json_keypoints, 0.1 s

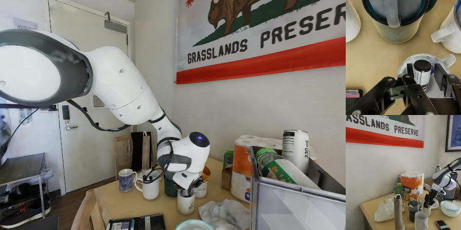R 674 -28 89, 25 43 -87, 87 -50 0, 34. Camera 247 -464 517, 62 78 -12, 78 -62 1
{"arm": {"points": [644.3, -79.8, 192.8, 651.1, -14.4, 88.9, 697.7, -41.3, 88.9]}}

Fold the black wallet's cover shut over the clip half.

{"arm": {"points": [644.9, -80.4, 198.2, 651.5, -15.1, 94.2, 698.5, -42.2, 94.3]}}
